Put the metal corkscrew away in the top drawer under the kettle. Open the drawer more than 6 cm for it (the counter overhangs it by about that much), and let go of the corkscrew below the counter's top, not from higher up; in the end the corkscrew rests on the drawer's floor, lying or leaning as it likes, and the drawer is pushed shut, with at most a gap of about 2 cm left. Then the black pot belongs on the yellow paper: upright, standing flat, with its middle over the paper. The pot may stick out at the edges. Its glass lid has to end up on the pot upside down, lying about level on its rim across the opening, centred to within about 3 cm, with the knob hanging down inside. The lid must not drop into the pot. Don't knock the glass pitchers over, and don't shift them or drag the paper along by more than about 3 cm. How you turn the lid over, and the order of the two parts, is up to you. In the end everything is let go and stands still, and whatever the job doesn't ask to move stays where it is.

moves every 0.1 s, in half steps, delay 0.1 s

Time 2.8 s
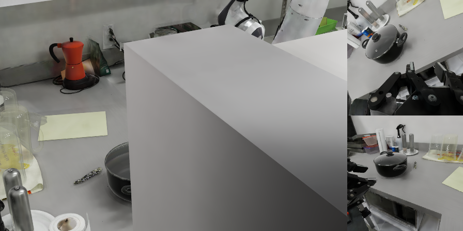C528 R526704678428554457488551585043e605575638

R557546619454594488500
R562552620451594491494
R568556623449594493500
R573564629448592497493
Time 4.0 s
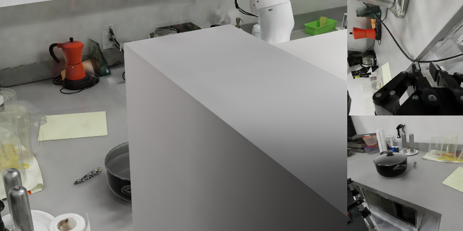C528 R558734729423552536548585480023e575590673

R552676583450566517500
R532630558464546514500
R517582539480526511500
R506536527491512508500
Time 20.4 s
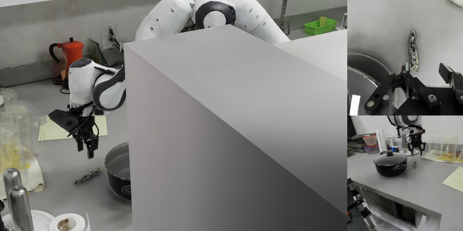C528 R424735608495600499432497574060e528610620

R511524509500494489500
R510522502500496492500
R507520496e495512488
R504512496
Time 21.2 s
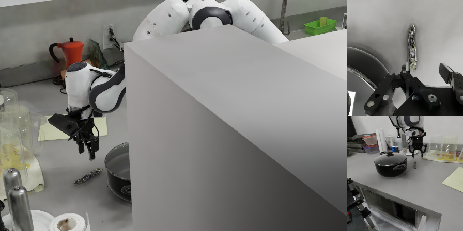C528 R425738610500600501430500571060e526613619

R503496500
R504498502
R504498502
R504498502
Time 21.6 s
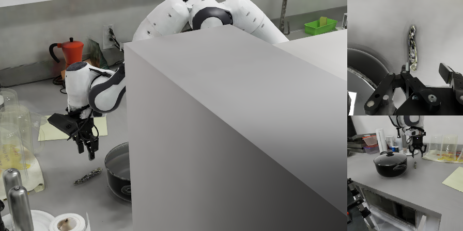C528 R424738610500600500430500572060e526613619

R504498499
R504498499
R504498499
R503498500
R503498500
R503498500
R505522487500492500494
R505544473500484500494
R503566465500478500491
R496580460500478503500
R488584473501484504500
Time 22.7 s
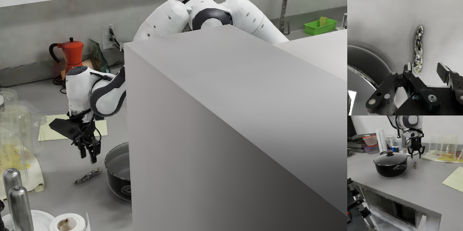C528 R427742607502600500425502567051e526614618

R484580485501490504500
R477564496500494506500
R472550499500496506500
R472534499500498506500
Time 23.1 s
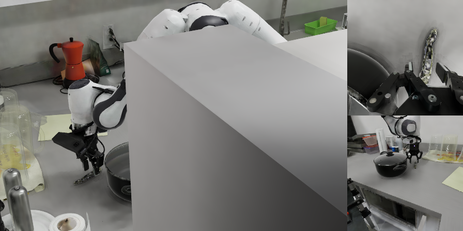C528 R429752604503600500422502563050e523619616

R472522499500498506500
R473516500500498506500
R475514499500498506500
R476514501500498506460
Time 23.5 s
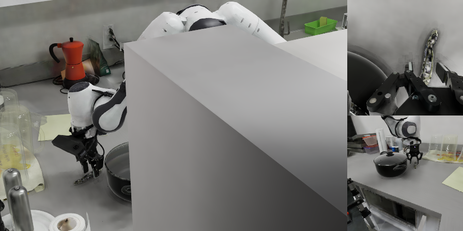C528 R428754604503600500422502563050e523621616

R477514499500498506460
R482514501500500506460
R486512502500500503462
R491506503501500501471
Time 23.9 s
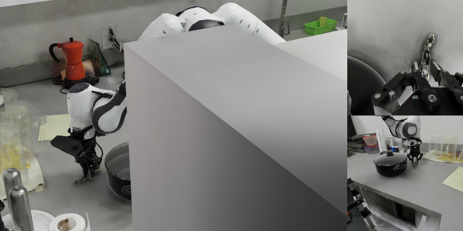C528 R426755604501600499422501562025e522622616

R496502501501500501478
R500502500500500500479
R504502499500500500479
R504502499
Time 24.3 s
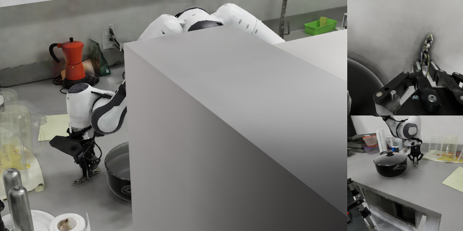C528 R425755604500600500421500562021e522623617

R504502499
R504502499
R504502499
R504502499
R504502499
R504488499
R504474499
R503444500
R503412500
R504414502
R511426503
R520448504
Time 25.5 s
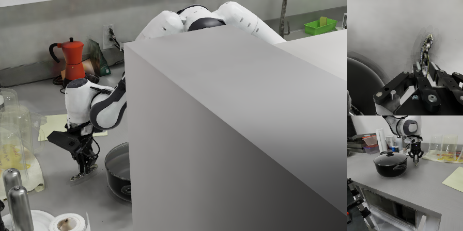C528 R422749604498600499421499562021e523621617

R524466505503502494490
R518476505
R511484503
R504490502
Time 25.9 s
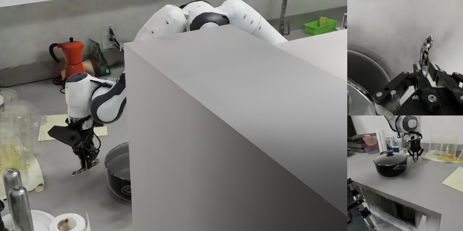C528 R425745604500600500422500562021e524617617

hold
hold
R496502501
R496502501
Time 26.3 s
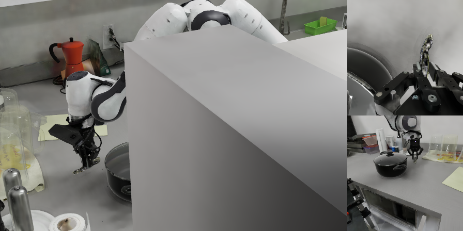C528 R426744604500600500422500562021e525616617

R496502501
R496502501
R497504500
R497504500
R496504498
R496502498
R493494548500504500490
R488486596500508500490
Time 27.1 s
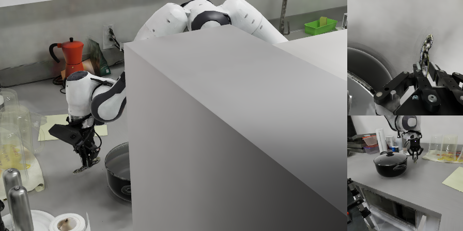C528 R425744605500600501422500562021e525616618

R491480637499512501490
R497472658497514500490
R523472656496512501490
R550474645497512503490
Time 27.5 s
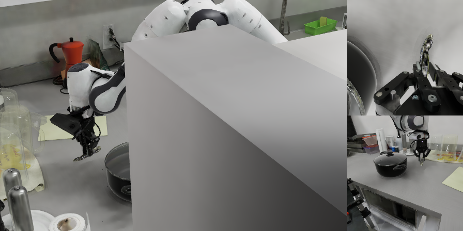C528 R423742625500600503427498568021e525615623

R585482629498512504490
R609488617501510507490
R628492611503510509490
R639494611504510510490
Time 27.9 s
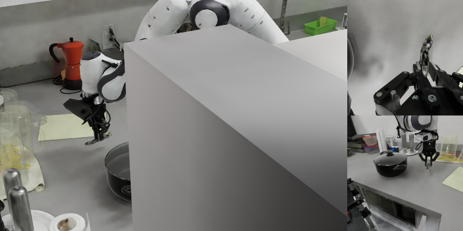C528 R433741648499600506432495574021e529609630

R645492614505510512490
R646490618505510512490
R646488618507510513490
R643488618507510513490e558444528
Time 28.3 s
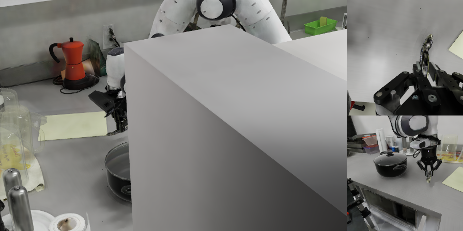C528 R452743668496599510439489579021e535601635

R640488618508510512490e554452529
R637490618508510512490
R635490615507510513490
R632492618507512513490
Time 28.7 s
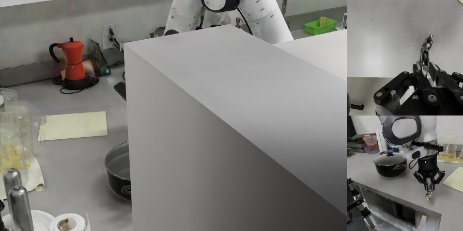C528 R472744688494598517445483582021e541595640

R633492617507510513490
R630492614507510513490
R634492605505506512490
R635494595504504510490
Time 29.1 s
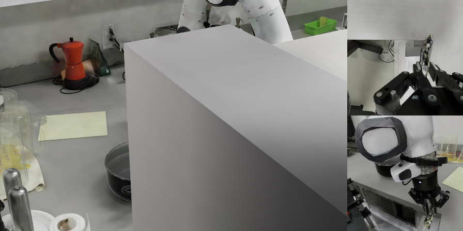C528 R492745707491597521452477585021e546593649

R639496584503502509490
R640498577501498507490
R639500573503496506490
R639500570503494506490
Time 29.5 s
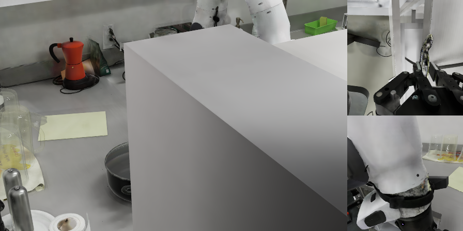C528 R515747722490597522456476586021e554593661

R621518562503494506490
R604536553503494506490
R571562538503494506490
R544588527503494506490
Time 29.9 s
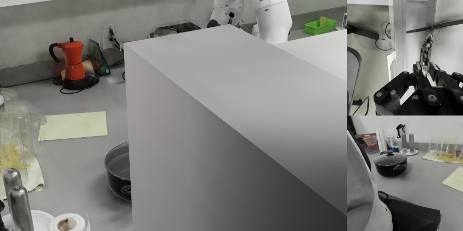C528 R535750732490597522456475586021e564594673

R515594516501494504490
R495590513503494503490
R485564514504494504490
R484538515504496504490e494540535
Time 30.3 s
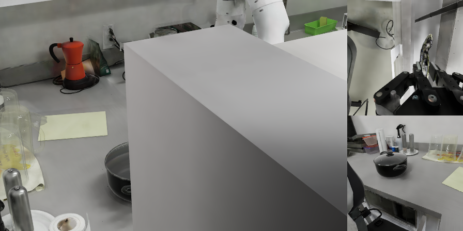C528 R541761733490597522456476586021e563602683

R485516516504496504490
R488504517504496504490
R492498515504498504490
R498498513
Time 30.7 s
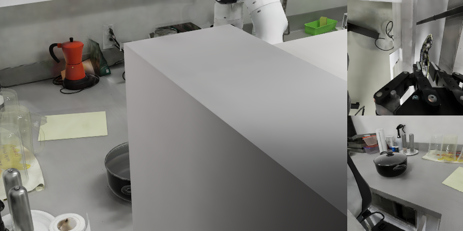C528 R539765733488597522454475586021e562606686

R500500511
R500502506
R497504503
R497504500
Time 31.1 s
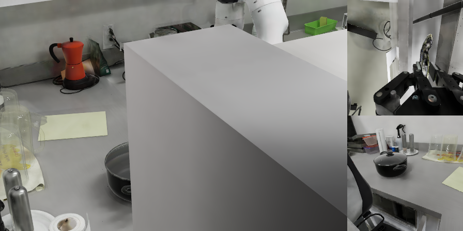C528 R539764735487596523455474585021e563606687

hold
hold
hold
hold
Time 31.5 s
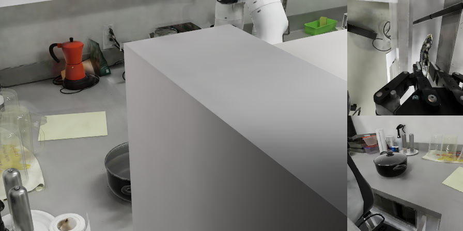C528 R539765735487596523455474585021e563607687

hold
R500498500501500499514
R501498499501500499509
R501498499501500499509
hold
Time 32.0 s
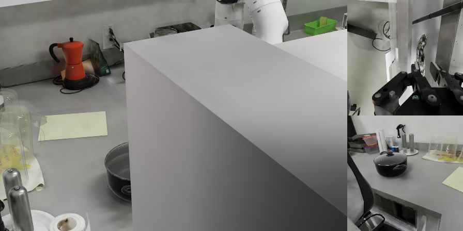C528 R539765735487596523455473585029e563607687

hold
hold
hold
hold
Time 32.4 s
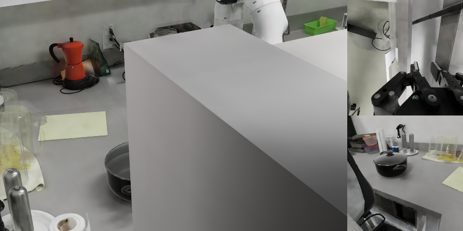C528 R539765735487596524454473585030e563607687

hold
hold
hold
R500472497
R502444496
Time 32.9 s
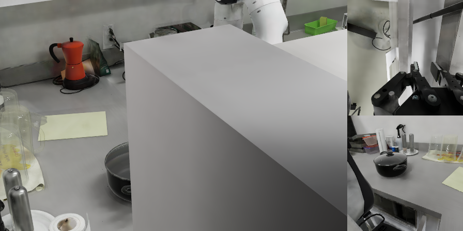C528 R539765735488596524454473585030e563606686

R501418480499500501490
R501400460497500500490
R478418438499468490487
R453444423502438479494
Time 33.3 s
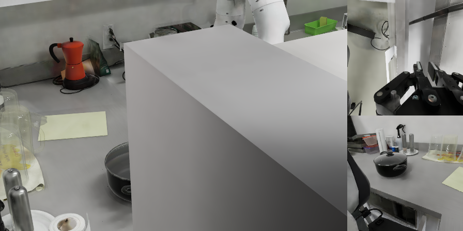C528 R538757734487596525453472584020e563601681

R432468416504414472490
R421486415504404466494
R421494421504398466491
R425496428506396465495
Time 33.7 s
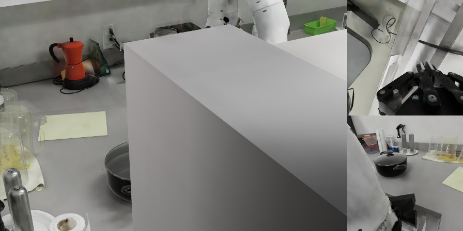C528 R528753722489597524421477557008e557596669

R432502427504394466493
R438510427503394465500
R445526417500396465500
R451540412498396463500
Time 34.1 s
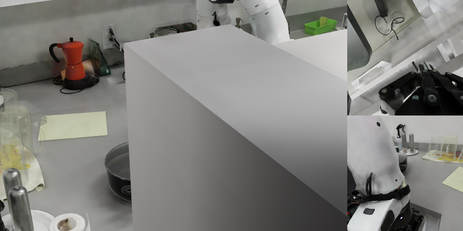C528 R516753709492597521401490507000e548595658

R460560419498408466500
R467578432498418469500
R481602465499446479500
R492622491499468484500
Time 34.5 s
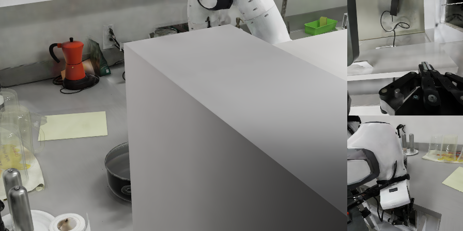C528 R510760694497598518407504464000e541599651

R495600510500484492500
R494570514500490494500
R480546535506492500500
R463528554510494505500
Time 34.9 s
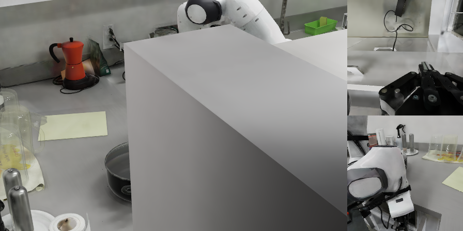C528 R510772693501598518411509456000e531610652

R458522566512496508500
R458526569515496508500
R461532567518498508500
R500500500500500500500
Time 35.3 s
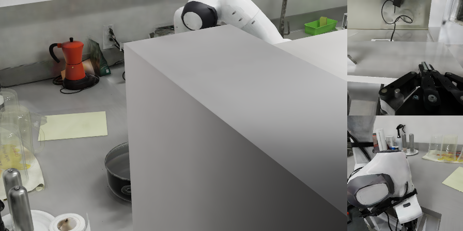C528 R506774701497597523411508455000e528614652

R500500500500500500500
R503496497
R501494499
R501494499
R501494499
R501494499
R501494499
R501494499
R503496500
R504496499
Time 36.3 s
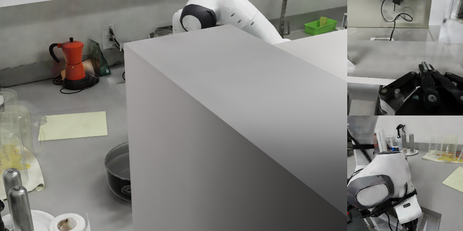C528 R505774701496597524411508455000e527615651

R503498497
hold
R502500496
R500502497
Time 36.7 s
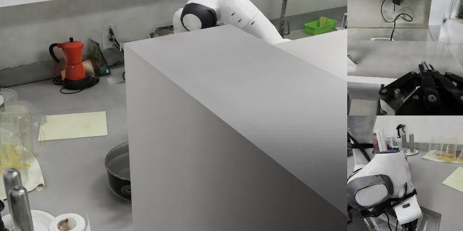C528 R506774701496597524411508455000e528615651

R500502497
R500502497
hold
hold
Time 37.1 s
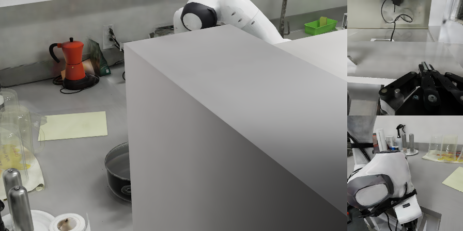C528 R506774701497597523411508455000e528615652

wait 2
R499508499499500499500
R497514494496498496500
R496514498
R491510508
R488508517503498500500
R487508521e490514498
